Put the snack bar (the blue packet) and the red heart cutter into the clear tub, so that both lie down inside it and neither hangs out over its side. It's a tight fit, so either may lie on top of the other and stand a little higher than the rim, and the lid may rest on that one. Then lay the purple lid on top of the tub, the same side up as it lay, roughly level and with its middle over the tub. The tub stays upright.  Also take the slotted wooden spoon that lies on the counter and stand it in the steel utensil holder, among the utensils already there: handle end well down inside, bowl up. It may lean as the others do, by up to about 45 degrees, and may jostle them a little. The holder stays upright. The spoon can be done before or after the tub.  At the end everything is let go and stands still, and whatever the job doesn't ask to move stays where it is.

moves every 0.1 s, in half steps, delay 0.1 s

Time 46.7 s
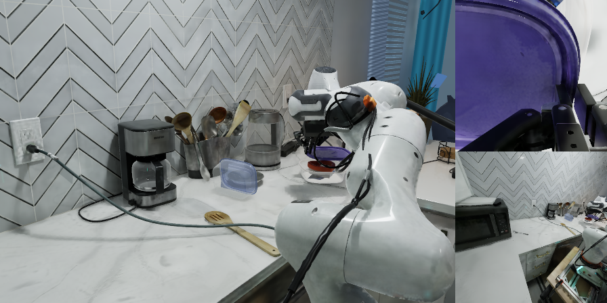C515 R570597597499591542400501496010e571544448

R465530499500492500490
R461536499503492499490
R470536499503492499490
R479536497
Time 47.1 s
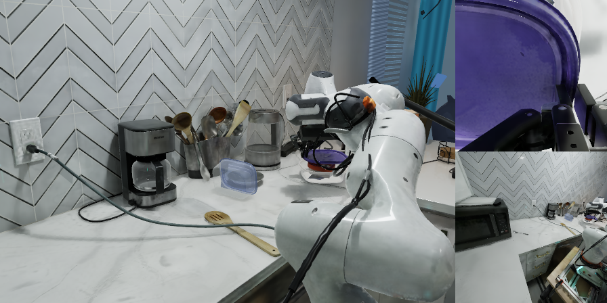C515 R566601597498591542400501492010e571545449

R491526496
R498520495
R501510494
R501506494
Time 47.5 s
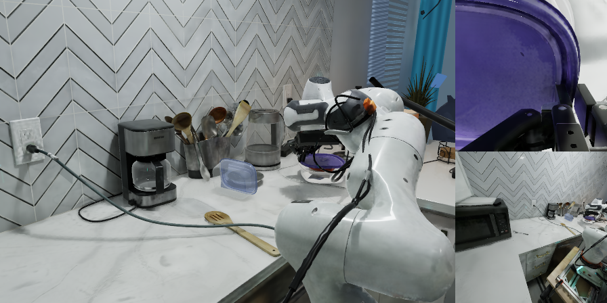C515 R565605597497590543400501491010e572546449

R499502493
R499502493
R499502493
R499502493
R499502493
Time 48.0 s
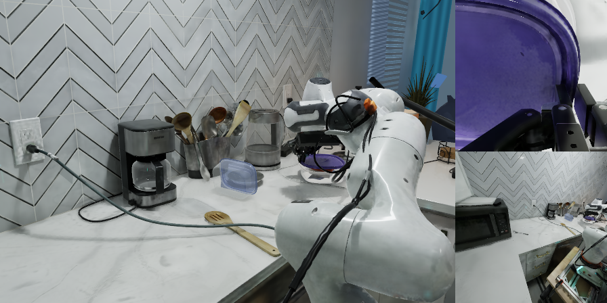C515 R565605597497590543400500491010e572546449

R499498493
R499498493498500499517
R499498493498500499517
R498498495498502499516
